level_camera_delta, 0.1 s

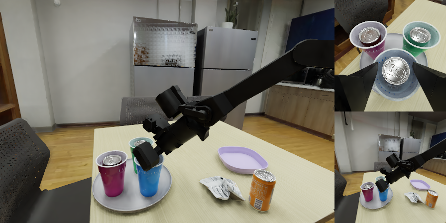R -47 261 441, -60 70 39, 55 -1 84, 62. Camera 393, 1 26 96, 100 -3 0

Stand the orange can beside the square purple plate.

R501492500500500500501
